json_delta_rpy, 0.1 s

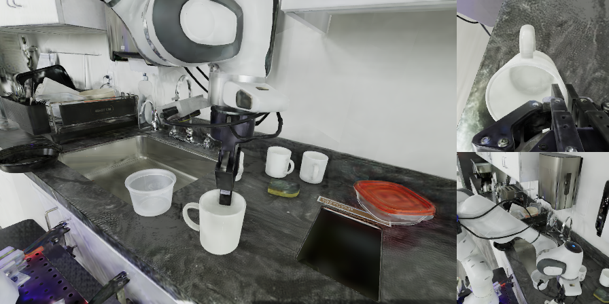R 333 -285 266, -5 -1 -100, 91 42 -6, 7. Camera 24 -474 499, 79 49 -37, 55 -83 7

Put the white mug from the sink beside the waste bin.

{"arm": {"position": {"x": 0.0, "y": 0.1, "z": -5.5}, "grip": 0.00}}
